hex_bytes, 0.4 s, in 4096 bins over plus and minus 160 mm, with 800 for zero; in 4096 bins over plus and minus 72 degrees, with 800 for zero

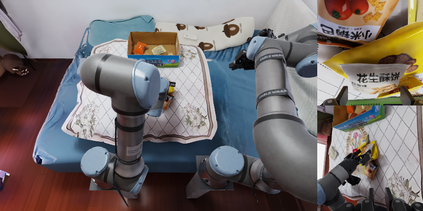R 321 602 579, -65 73 23, 75 66 1, 20. L 14 875 712, 6 76 65, -99 -4 14, 77. Camera 931, -2 85 53, 100 2 0

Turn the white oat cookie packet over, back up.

800800800800800800C4581F7FF81F8008008001E6
